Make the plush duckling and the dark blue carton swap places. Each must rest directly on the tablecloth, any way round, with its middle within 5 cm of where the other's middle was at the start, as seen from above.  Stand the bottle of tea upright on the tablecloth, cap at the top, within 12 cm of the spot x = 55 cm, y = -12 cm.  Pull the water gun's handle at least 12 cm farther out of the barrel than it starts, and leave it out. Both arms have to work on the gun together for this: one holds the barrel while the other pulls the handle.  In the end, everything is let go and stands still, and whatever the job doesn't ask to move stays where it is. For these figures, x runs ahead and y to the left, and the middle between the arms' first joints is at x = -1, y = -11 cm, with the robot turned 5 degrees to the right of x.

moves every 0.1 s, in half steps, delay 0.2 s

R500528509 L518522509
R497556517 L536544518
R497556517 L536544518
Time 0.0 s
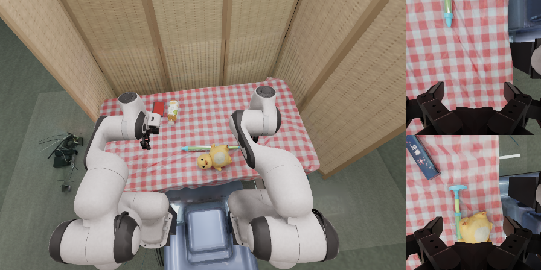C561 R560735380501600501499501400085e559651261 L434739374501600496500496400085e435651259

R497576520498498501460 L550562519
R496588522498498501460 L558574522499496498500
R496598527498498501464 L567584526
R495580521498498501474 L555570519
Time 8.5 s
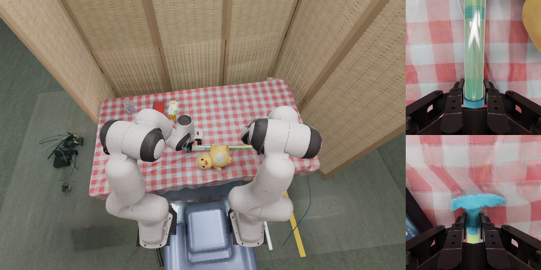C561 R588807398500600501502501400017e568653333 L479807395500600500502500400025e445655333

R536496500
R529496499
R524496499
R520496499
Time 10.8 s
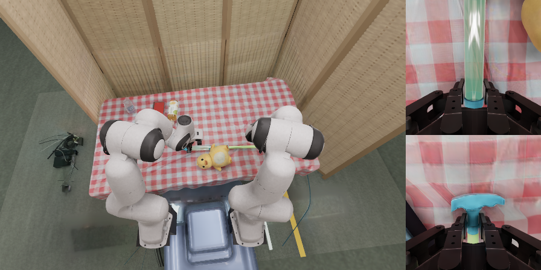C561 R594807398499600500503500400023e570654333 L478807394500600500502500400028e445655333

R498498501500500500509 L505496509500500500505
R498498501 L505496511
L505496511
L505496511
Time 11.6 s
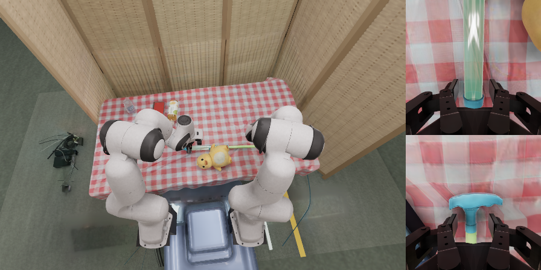C561 R594806398499600500503500400045e570654333 L478807395500600501502501400045e445655333

R497480504 L502474495
R498460505500498500500 L504446494
R499450516502494499500 L514420488504498503500
R499448525501490497500 L520402481506496504500
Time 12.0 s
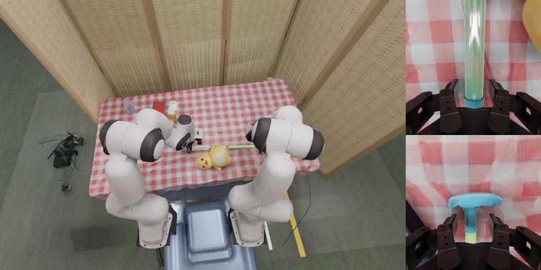C561 R593806397499600499503499400045e570653332 L479806395500600500503500400045e445654332

R501454529501488497500 L521404476509496504500
R501466538499482498500 L528412459510490506500
R504474547500478500500 L537424445512486510500
R506482555500474500500 L544432437512484510500
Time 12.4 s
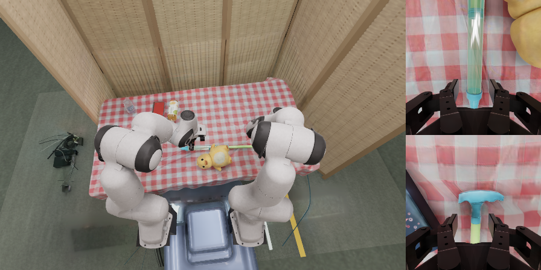C561 R593799400500600500507500400045e568651328 L483794395499600502504502400045e444650322

R506486564500470500527 L549436432514484511500
R505492572500466500527 L546438436517484511500
R506498578498464501523 L543442440520484512500
R507502580498464501515 L541442443521484514540
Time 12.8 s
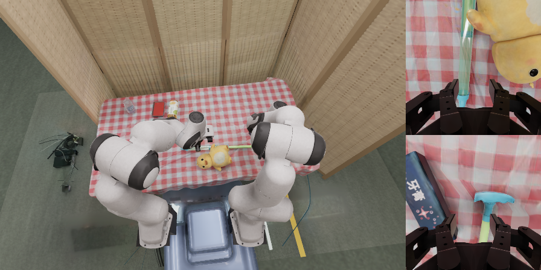C561 R593794407500600501517501402053e568651327 L492784388495600506512506401045e445646310

R511506582497464499506 L541442443521484514540
R512508581497464499500 L540444446521486514537
R512510577497466499500 L543442449522484511529
R511510573498468501500 L547442451522484511521
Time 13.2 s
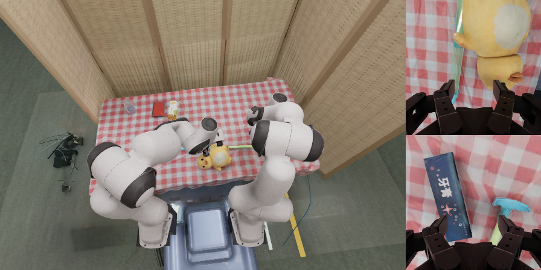C561 R593790417500600501533501405072e568652331 L501775379489599513519514403060e445645300

R509512558498474501500 L536452466519488511513
R509516540498482501500 L537470472518488509500
R510518524498488501500 L536488475518488509500
R510518515498492501500 L528518481515490508500
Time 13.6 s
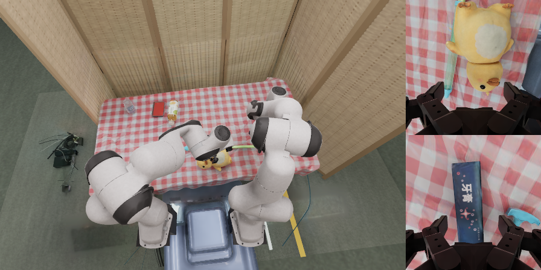C561 R594789425500600500545500410072e569655335 L509768371484597519524523406085e445644292

R510518511498494501500 L522538486512492505500
R509516509 L515548494506496504500
R509516509 L510552502
R507514510 L508548507
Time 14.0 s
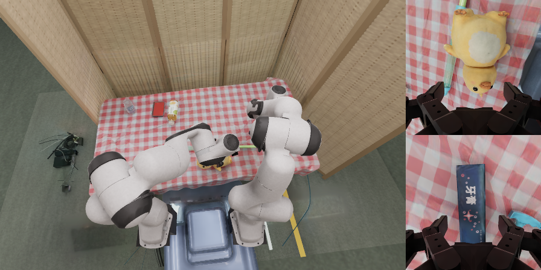C561 R594790426500600500546500411072e569656336 L513768367480595525528530409085e446645291

R505512506 L510542511
R503506505 L511538512
L511534512
L511532512
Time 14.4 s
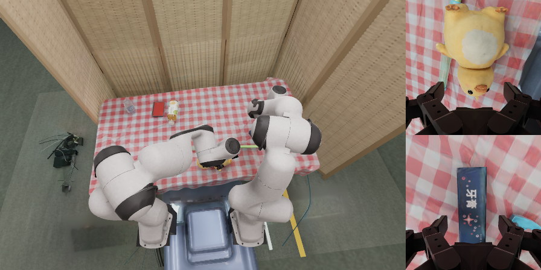C561 R595791427500600499548500412072e571657338 L513773366478594525528531409085e448645296

R497496499 L510532511
R499496498 L510528511
R498496496 L512522510
R498496496 L512516510
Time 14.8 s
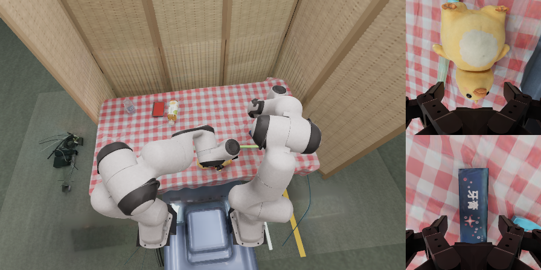C561 R595792428500600499548500412072e571657339 L513777366478594525528531409085e449645299

R498496496 L512512510
R498496496 L510512511
R498496496 L509512509
R498496496 L506512508
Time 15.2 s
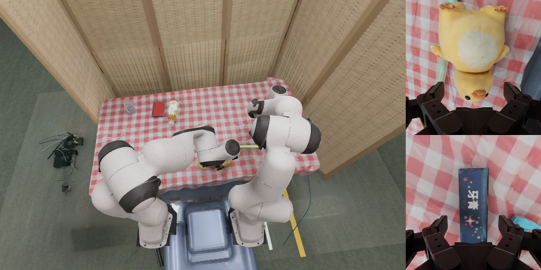C561 R595792428500600499548500413072e571657339 L513778366478594525529531409085e449645300

R498496496 L505508504
R498496496 L503504501
R498498496
R500498496
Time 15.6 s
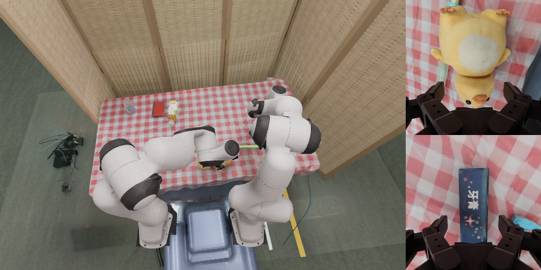C561 R595792428500600500548500413072e571657339 L514779367479594526528531409085e450646302

R499500494
R499500494
R498502496
R499500498
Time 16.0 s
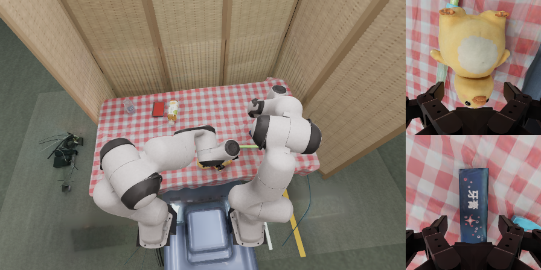C561 R595791428500600500548500413072e571657338 L515779367480594526528531409085e450646302

hold
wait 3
L490526507
L485554514
R500530500 L479582520498498501500
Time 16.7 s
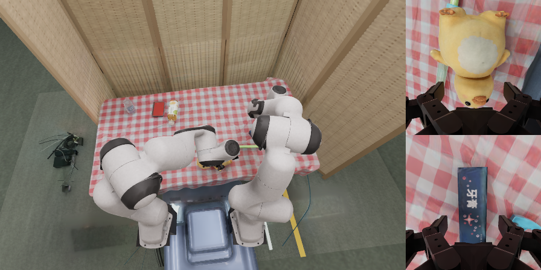C561 R595791427500600499548500413072e571657338 L514779367480594526528531409085e450646303

R500560500 L476606519495496498500
R501562502 L483592511492496497500
R501574506 L489578505492496497500
R502578513 L496560506492498497500
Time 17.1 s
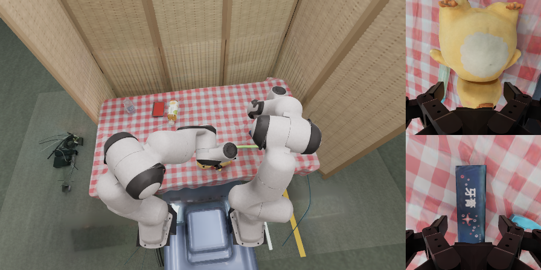C561 R595793426500600499548499413072e571657339 L511787371478593529528534410085e451647310

R503570514 L501548511
R503560514 L502544513
R504544516 L503534510
R505528518 L504526507
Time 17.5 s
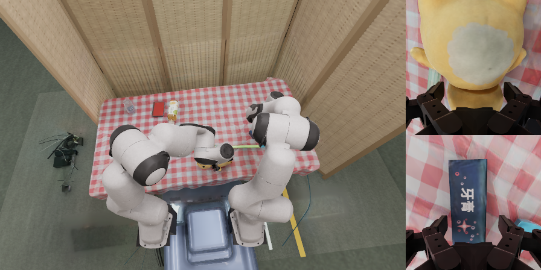C561 R594802425499600498548499413072e572660343 L509795371478594526529532410085e453650319

R506518520 L506518504
R506514520 L506512504
R506512520 L505510502
R506512520 L505510502
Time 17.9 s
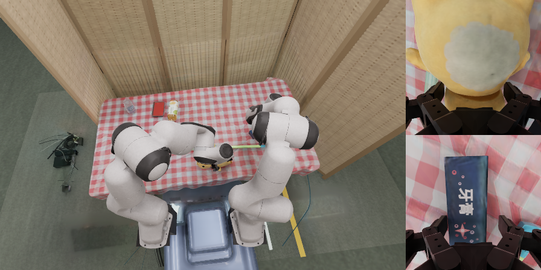C561 R594805425499600498548499413072e572662345 L509798372478594526529531409085e453651322

R505514518502500499460 L504510503499500498460
R503512514502500499460 L503508501499500498460
R502510508500500500460 L502506499500500500460
R500506504500500500460 L503506496498500501460
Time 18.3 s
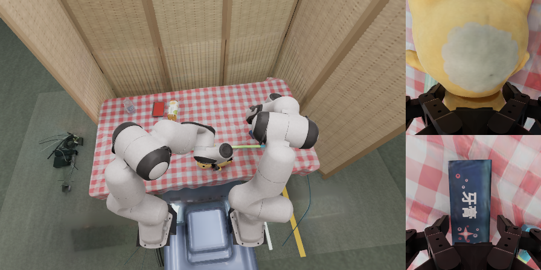C561 R595805426500600499548500413064e573662346 L509798373479594525529531409078e453652323

R500502500500500500460 L498508492498500501460
R498502496500500500460 L498508492498500501460
R498502496500500500460 L498508492498500501460
R498502496500500500460 L498508492
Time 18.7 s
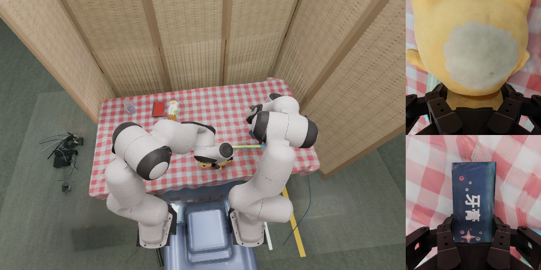C561 R595806428500600500548500413046e573663347 L510798373479594526529531410071e454652323

R498502496 L498508492
R498502496 L498508492
R498502496 L498508492
R498502496 L498508492
R498502496 L498508492
R498502496 L498508492
R498478496 L498480492
R498452496 L498452492
R498428496 L498424492
R498404496 L496402493
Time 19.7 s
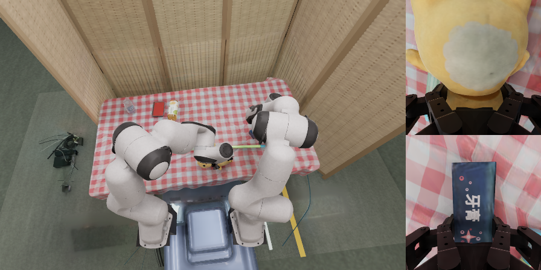C561 R595806428500600500548500413046e573663346 L510798373479594526529531410071e454652322

R499408494 L488410499
R498422492 L479426504505502504490
R499444489 L473448500505502506490
R497462486 L471466497503502505490
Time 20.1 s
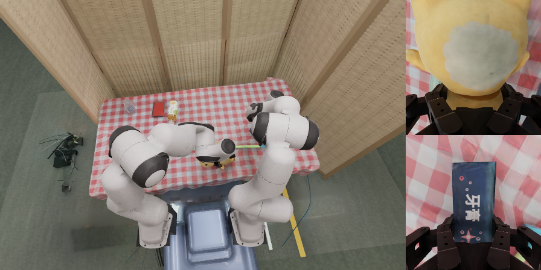C561 R595800429500600501549501413046e572661344 L513790373481595524531528409071e452649317

R497470486 L472474494
R498472487 L475476495
R498476492 L479474499
R500482496 L486474503
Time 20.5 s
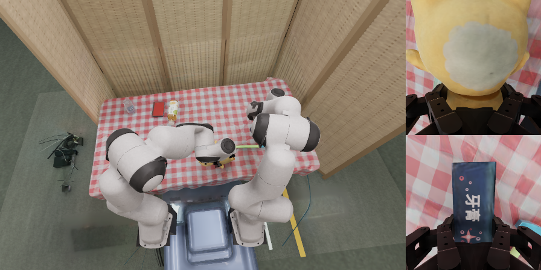C561 R595796428500600500549500413046e571659341 L512788372480595524530529409071e451648313

R501492497 L494480505
L499488503
R501506502
R502508504 L504504500
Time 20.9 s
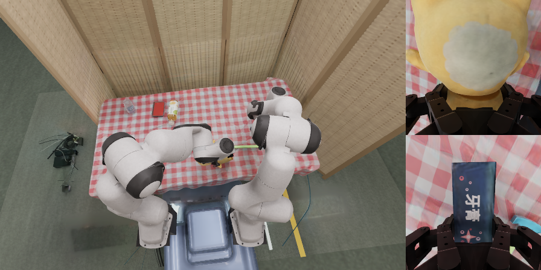C561 R595793427500600500549500413046e571657339 L509785372479594525529531409071e450647309

R503506505 L504508500
R503506505 L504508500
R503506505 L504506500
R503506505 L504506500
R503506505 L504506500
R503506505 L505506502
R504504507 L505504502
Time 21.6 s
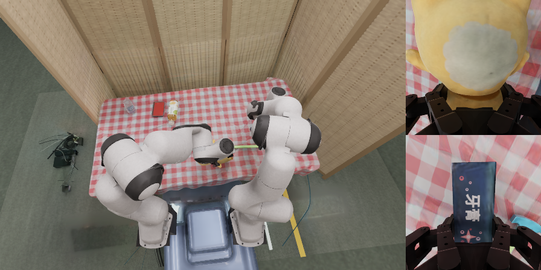C561 R594793426500600500549500413046e571657339 L509785372479594526529531410071e450647308

R504502507 L506502504
R502500508 L505500506
R502500508 L505498506
R500500504 L505498504
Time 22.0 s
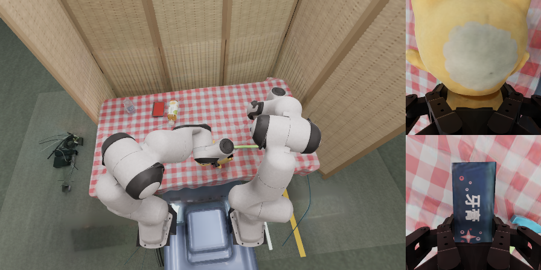C561 R595794426500600499548500413046e571657339 L509785372479594525529531409071e450647309

L502498504
hold
hold
hold
